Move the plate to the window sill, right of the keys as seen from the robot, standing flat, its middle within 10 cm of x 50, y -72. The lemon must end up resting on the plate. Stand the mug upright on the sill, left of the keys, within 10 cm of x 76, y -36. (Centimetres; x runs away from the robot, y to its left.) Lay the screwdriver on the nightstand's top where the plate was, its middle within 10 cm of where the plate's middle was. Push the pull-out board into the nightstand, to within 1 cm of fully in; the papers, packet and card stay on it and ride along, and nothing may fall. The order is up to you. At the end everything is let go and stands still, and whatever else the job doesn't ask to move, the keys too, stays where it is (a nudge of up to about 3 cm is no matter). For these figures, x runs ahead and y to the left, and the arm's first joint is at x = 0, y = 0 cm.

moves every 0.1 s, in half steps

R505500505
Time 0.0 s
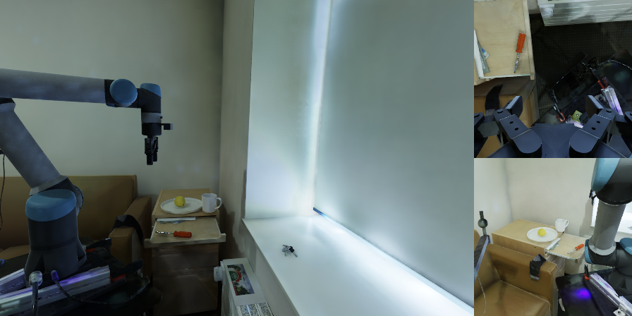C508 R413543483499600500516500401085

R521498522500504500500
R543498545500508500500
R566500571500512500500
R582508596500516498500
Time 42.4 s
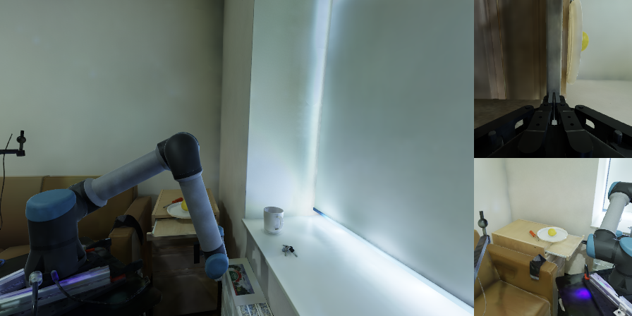C508 R462643535478500597500400500001

R493500533
R493500533
R493500529
R493500531
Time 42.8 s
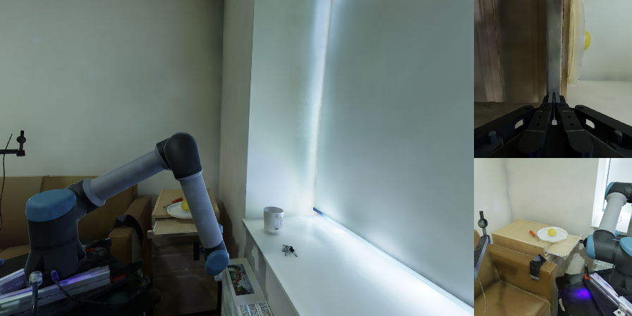C508 R461643540478500597499400500001

R493500531
R492500535
R493500533
R492500535
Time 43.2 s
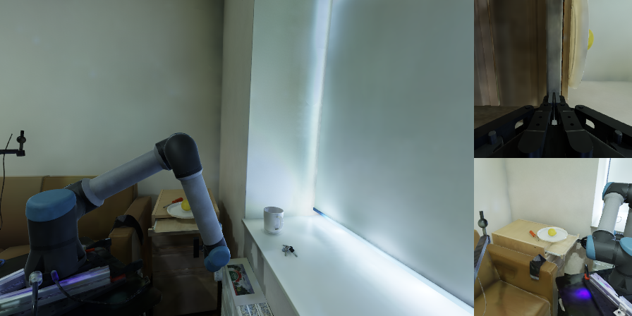C508 R460643546478500597500400500001

R493500533
R493500533
R493500529
R493500529
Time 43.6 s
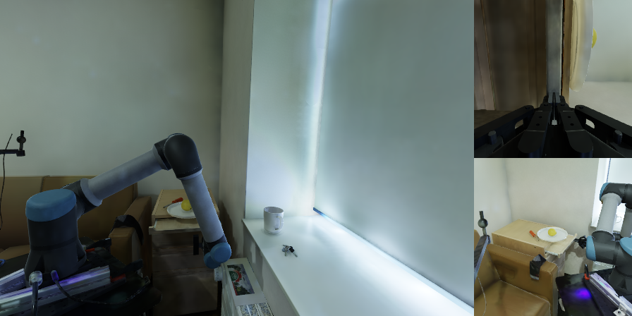C508 R458643552478500597500400500001

R493500531
R493500533
R492500535
R493500533
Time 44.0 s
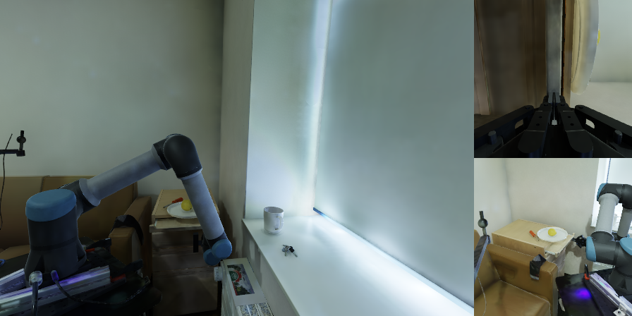C508 R457643557478500597500400500001

R492500535
R493500533
R493500531
R493500529
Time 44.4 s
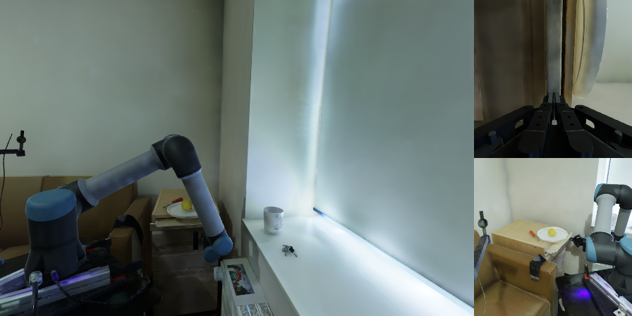C508 R456643562478500597500400500001

R493500529
R493502529
R494502527
R494500523
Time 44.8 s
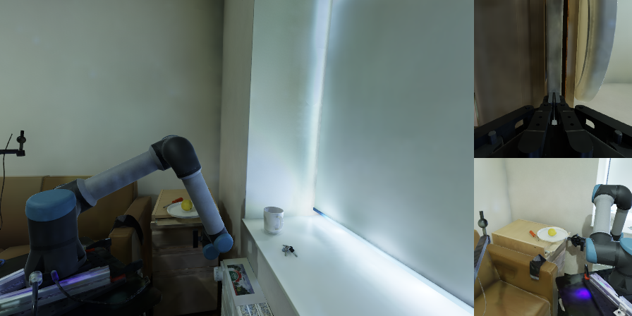C508 R455643567478500597500400500001

R495500521
R497500520
R497500520
R496500515
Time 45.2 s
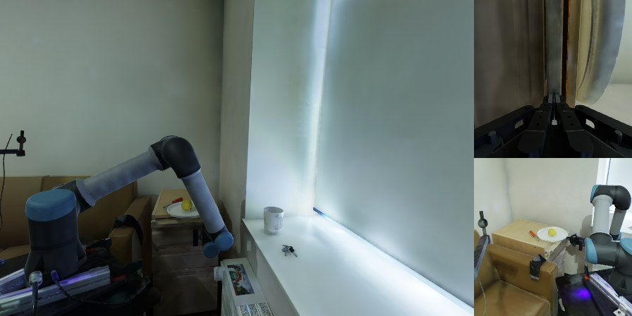C508 R454643571478500597500400500001

R496500515
R496500514
R498500514
R498500512
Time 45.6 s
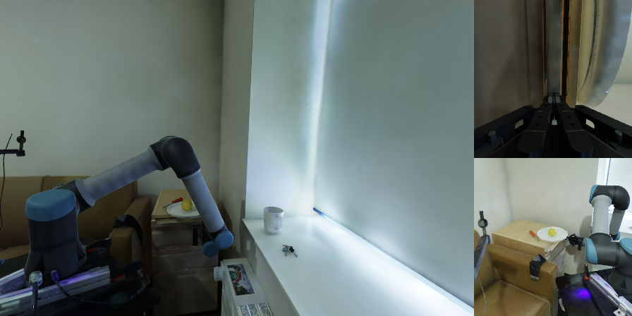C508 R454643573478500597500400500001

R498500512
R496500510
R497500508
R497500508
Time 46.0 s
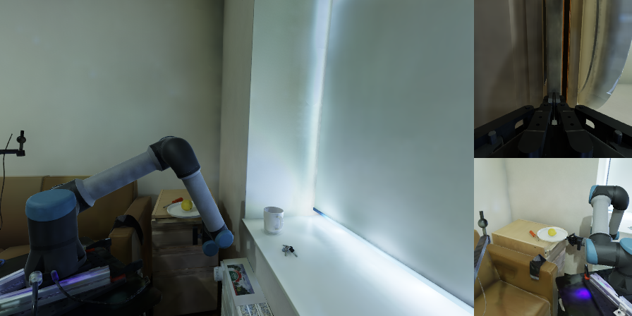C508 R453643575478500598500400500001

R499500508
R499500508
R499500508
R497500508
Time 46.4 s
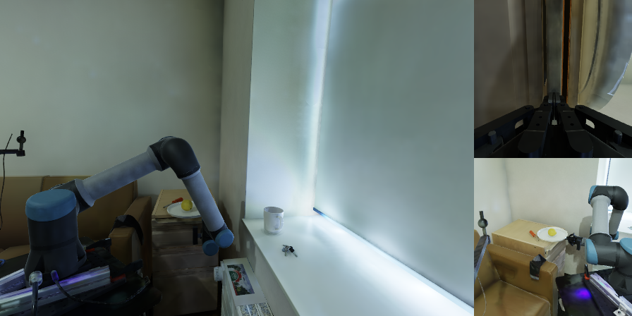C508 R453643575478500597500400500001

R497500508
R497500506
R497500508
R497500508
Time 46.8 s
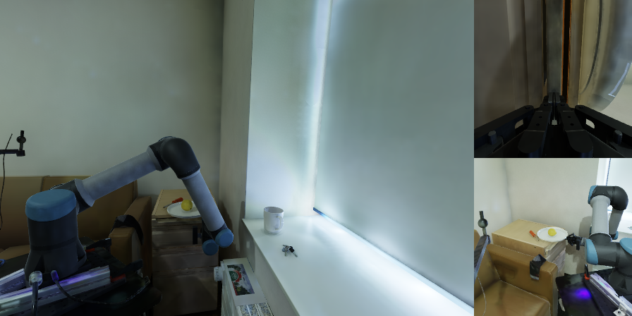C508 R453643576478500598500400500001

R497500508
R499500508
R499500506
R499500504
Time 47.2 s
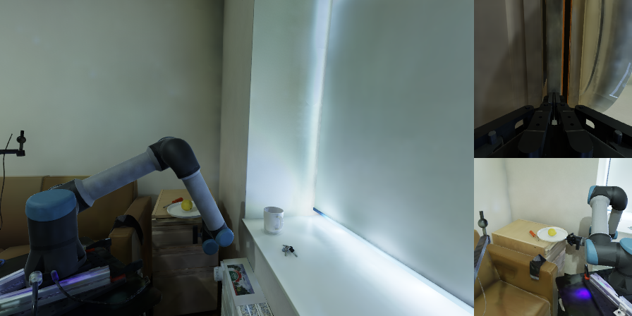C508 R453643577478500597500400500001

hold
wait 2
R498500489
R496498477
R497496467
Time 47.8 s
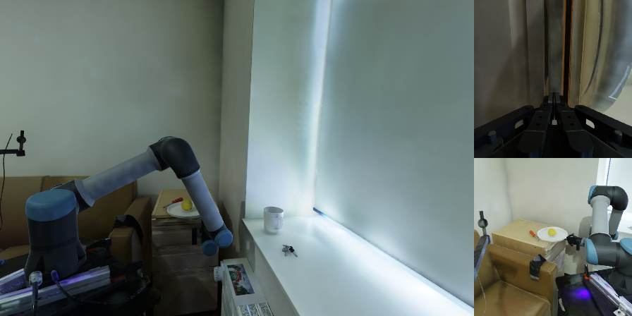C508 R452644575478500597500400500001

R501494478
R501492478
R502490474
R501490466
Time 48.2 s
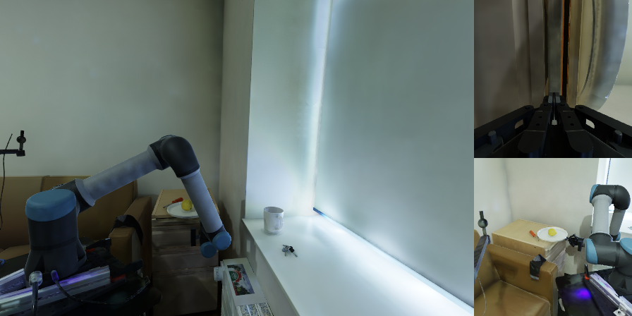C508 R451643571478500597500400500001

R504492476
R503492478500502500514
R504490474
R501488466
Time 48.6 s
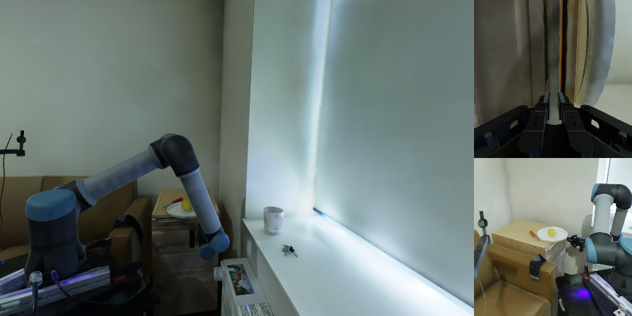C508 R451643566478500598501400501013

R504490476500500498493
R504490476500500498491
R504490474500500498491
R501490466
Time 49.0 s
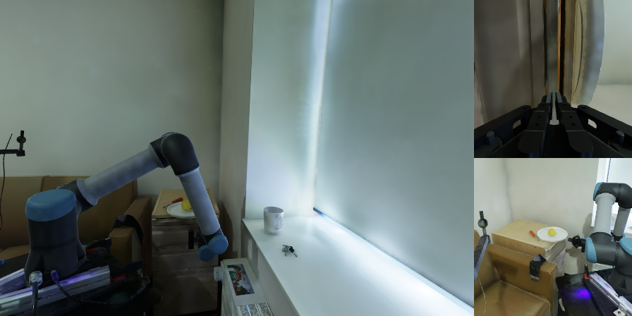C508 R451642562478501598500400501006

R503492478
R494486485502500500509
R487480490502500500509
R480474487500500500509
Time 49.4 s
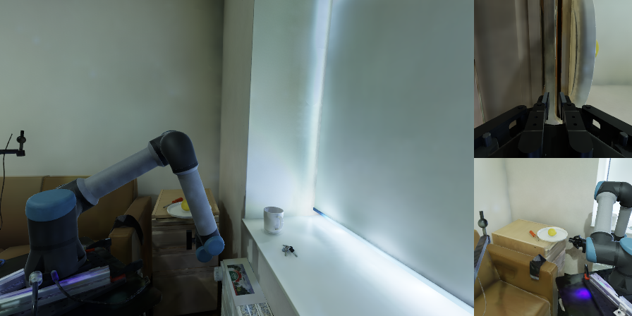C508 R448641559478500598501400500015

R480474487
R483478489
R483478489500500498510
R483478489500500498510
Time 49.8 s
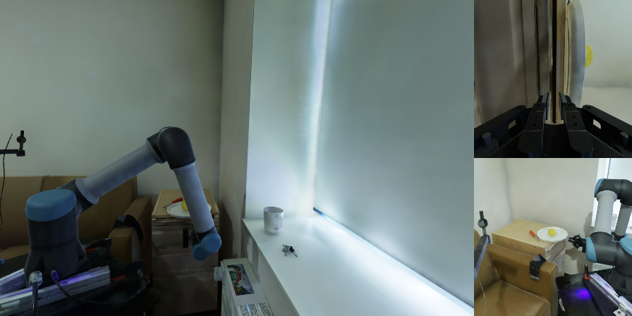C508 R444638557478501598500400501020

R480474487500500498509
R480476487
R483478489
R483478489502500500509
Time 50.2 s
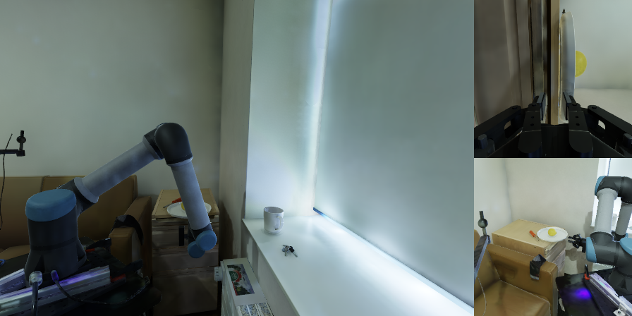C508 R440635555478501598500400501025

R481478489502500500509
R478476488500500500509
R480476489
R483478489
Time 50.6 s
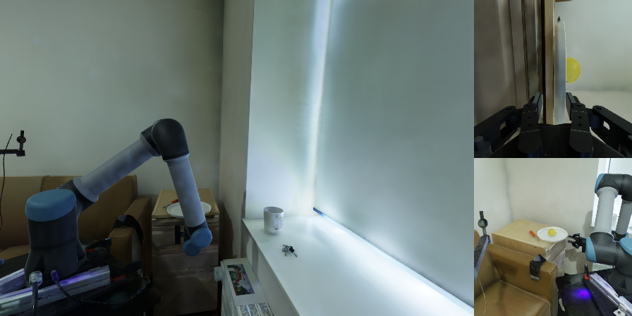C508 R436631554478501598500400501034

R491486493
R501492496
R504494499
R504494499
R504494499
R504494499
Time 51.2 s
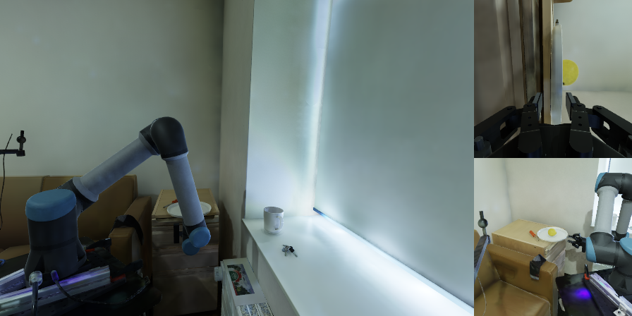C508 R435630553478501598500400501034

R502496498
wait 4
R498500510
R495500519
R494500525
